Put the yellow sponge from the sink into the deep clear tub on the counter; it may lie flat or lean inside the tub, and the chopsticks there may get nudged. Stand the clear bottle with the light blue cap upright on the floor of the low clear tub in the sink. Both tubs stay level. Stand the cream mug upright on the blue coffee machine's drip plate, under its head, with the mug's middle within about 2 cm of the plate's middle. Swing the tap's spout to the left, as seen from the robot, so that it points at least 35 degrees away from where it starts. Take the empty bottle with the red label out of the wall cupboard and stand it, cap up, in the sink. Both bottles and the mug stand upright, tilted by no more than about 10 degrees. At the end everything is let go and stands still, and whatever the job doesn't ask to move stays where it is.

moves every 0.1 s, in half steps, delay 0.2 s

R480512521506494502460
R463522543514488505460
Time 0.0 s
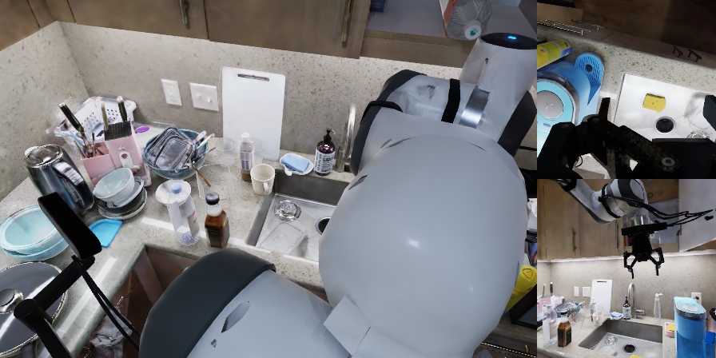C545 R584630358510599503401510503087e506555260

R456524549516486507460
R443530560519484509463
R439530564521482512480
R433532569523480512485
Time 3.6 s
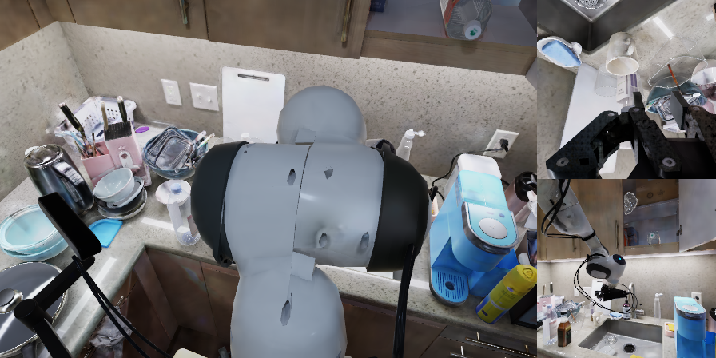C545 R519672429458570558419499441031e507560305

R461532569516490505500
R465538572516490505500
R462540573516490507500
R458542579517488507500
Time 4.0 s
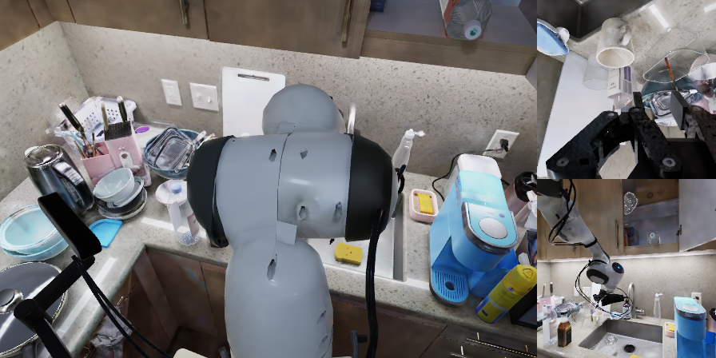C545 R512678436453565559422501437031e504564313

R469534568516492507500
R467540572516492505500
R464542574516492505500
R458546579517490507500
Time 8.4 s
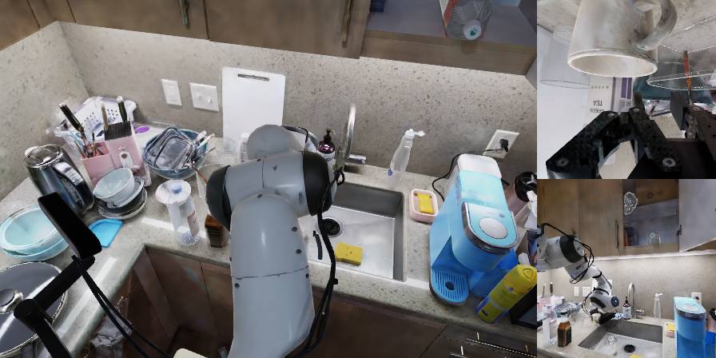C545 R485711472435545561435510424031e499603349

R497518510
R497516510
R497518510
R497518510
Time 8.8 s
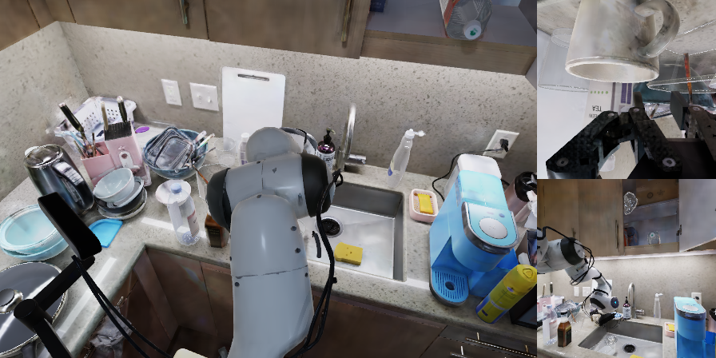C545 R485713473435544561435510424031e499605350

R499516510
R499518510
R499520510
R499518510
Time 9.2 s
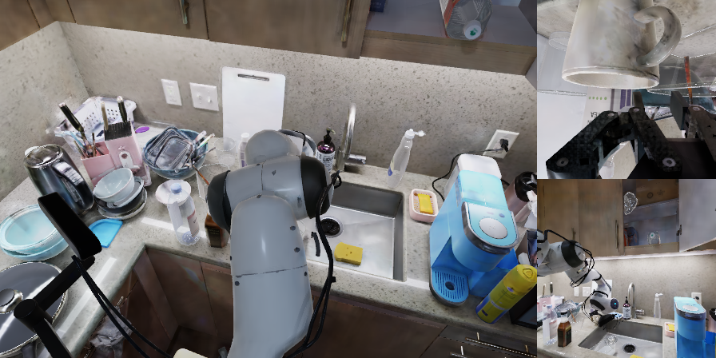C545 R484715474434544561436509424031e499608350

R499520510
R499520510
R499518510
R499518510
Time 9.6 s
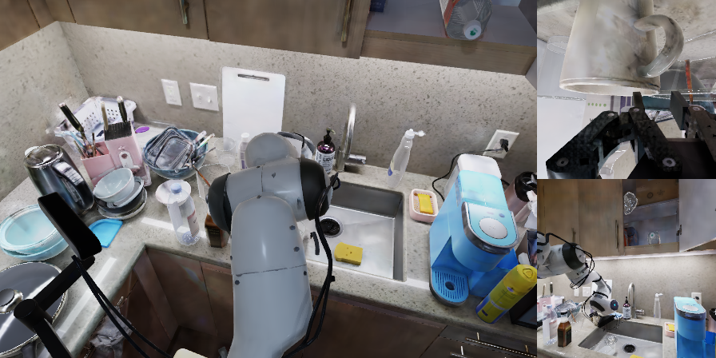C545 R483718475434544561436509424031e499610351

R499520510
R501518510
R501514508
R504508506
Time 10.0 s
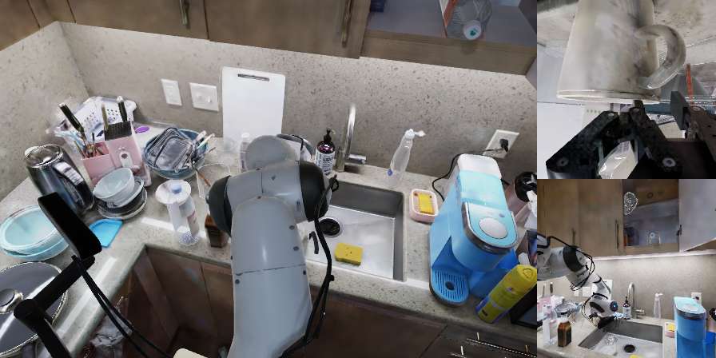C545 R482720475434544561436509424031e499612352

R504504506
R504502504
R504502504
R502502500
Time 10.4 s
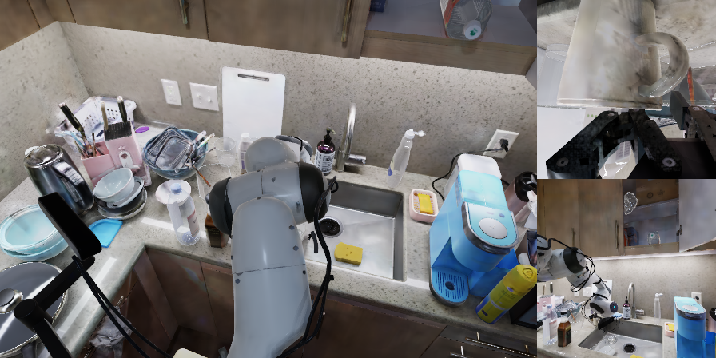C545 R482721476435544561435509424031e499613352

hold
hold
hold
R500500498500498500468
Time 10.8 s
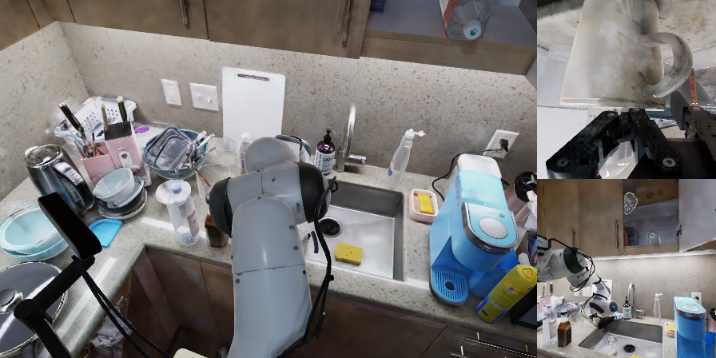C545 R482721476436545562435510425031e499613352

R500500498500498500468
R500500500500498500470
R498502496498498500486
R496506494498498500490
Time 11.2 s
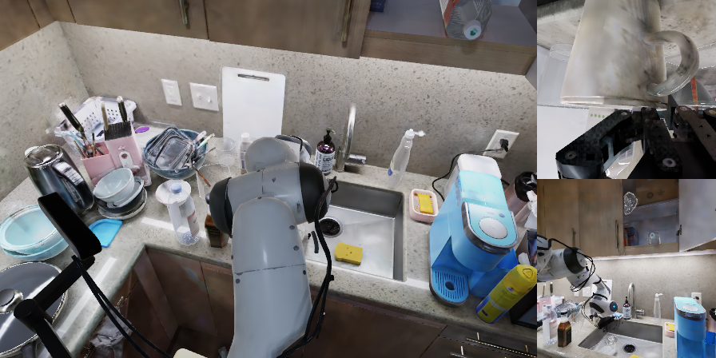C545 R483721477436545562435510425011e499613352

R496506494498498500490
R496506494498498500490
R496506494
R496506494
R496506494
R496506494
R509474485
R520442475
R550416450498506500490
R578388428498514502490
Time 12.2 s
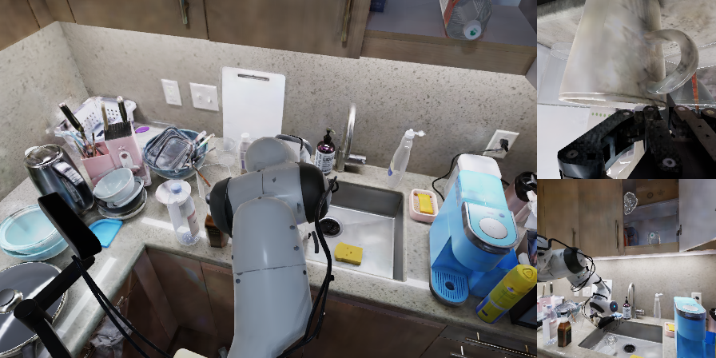C545 R483720477435545562435511425010e499612352

R569394435500514502491
R569402431502516502491
R563420431504516502491
R568436427504518502491
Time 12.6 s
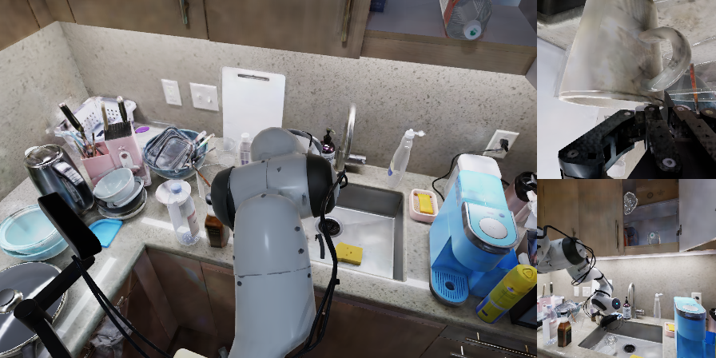C545 R493713470439547564431509428008e502602348

R559446442506518502491
R564444445506520502491
R568442445508522503491
R577438440508526503491
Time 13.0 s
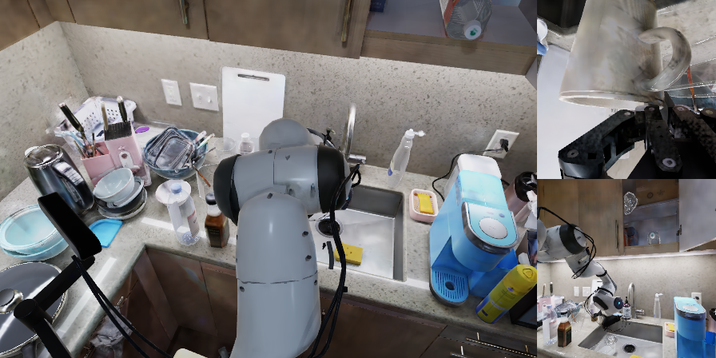C545 R501712460443548567427508432008e504594344

R564438451508522501491
R566438447508522501491
R568436445510524501491
R577438440510526501491
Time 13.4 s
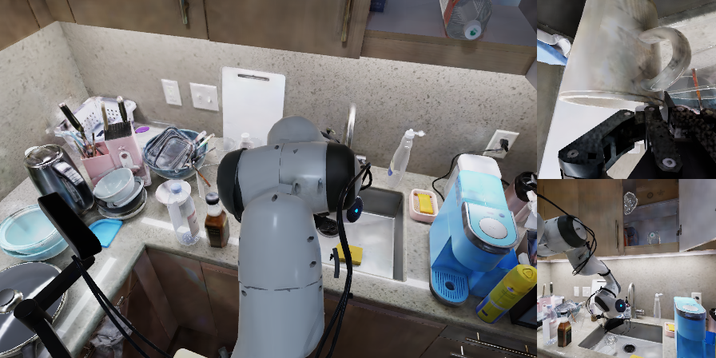C545 R510711453449548571422508438008e507589341

R564440449510522501491e499442454
R566440447508522503491e498444452
R568438445510524503491
R571438441510526501491
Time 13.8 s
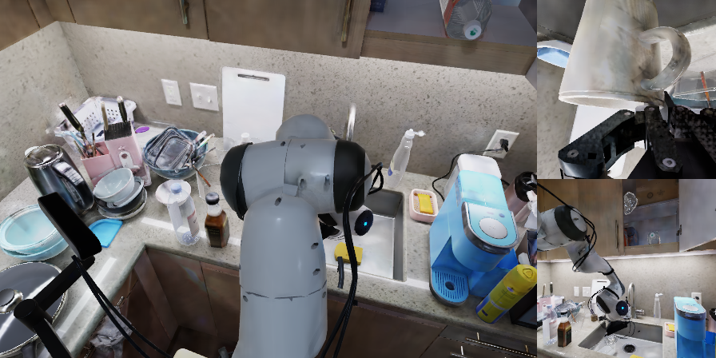C545 R520710445456548575416508446008e508584338

R556440450510522501491
R558438448510522501491
R562436447510522503491
R573436441510524501491
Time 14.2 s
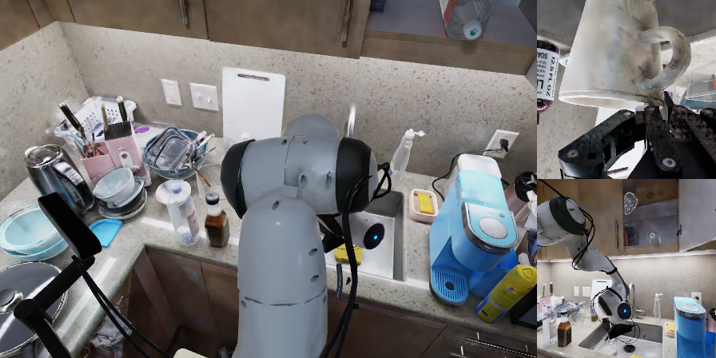C545 R528709438462549578412508453008e509581335

R564438451512522501491e500454452
R566436449512524501491e498456452
R568438447512524501491
R569442441510524501491
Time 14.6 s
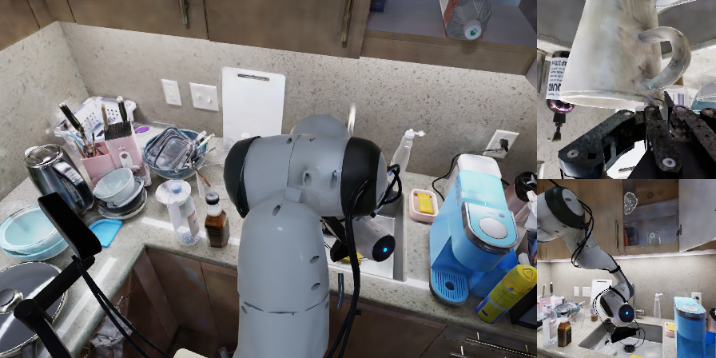C545 R538708430469549581409508460008e510578332

R554442454512520501491
R558442452512522501491
R564442451512524501491
R574442443512526501491e505462454
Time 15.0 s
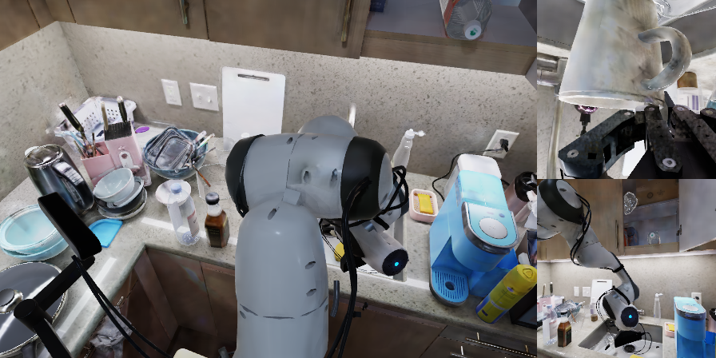C545 R548707422476550583406508468008e511576329

R564442453514522501491e501466460
R566444451514522499491
R564448451512522499491
R570450445512524499491
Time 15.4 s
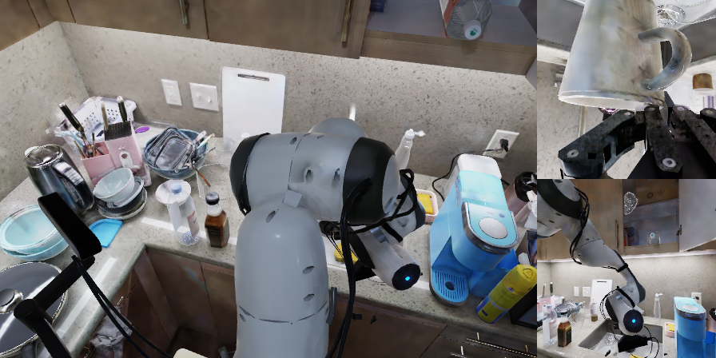C545 R557706415483550585403509476008e512574328

R557448458512520501491
R562448454514520501491e504474468
R568448453514522499491e504476470
R576452446512524499491
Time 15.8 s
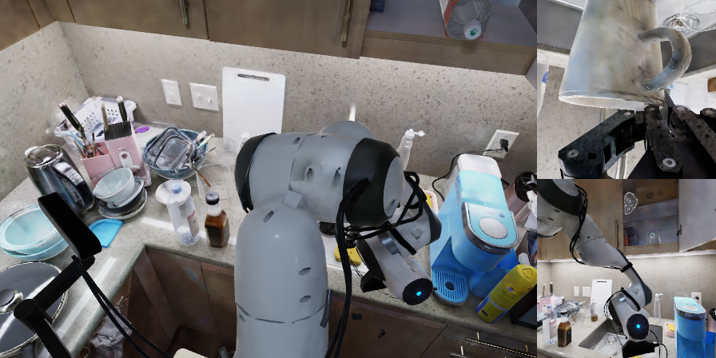C545 R566706407489550586402509483008e513574327

R563458457512520499491
R563464459512520501491
R567468457512520501491
R582472450510522501491e508500499
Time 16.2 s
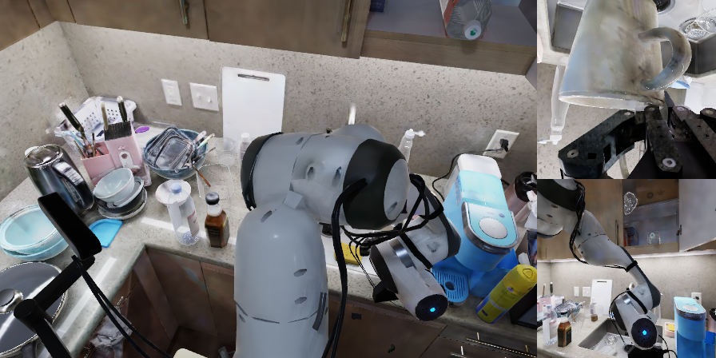C545 R575705399496549587401510490008e515573326

R571472457510520501491e500504504
R575478458510520501491
R575484458508520501491
R582488456508520501491
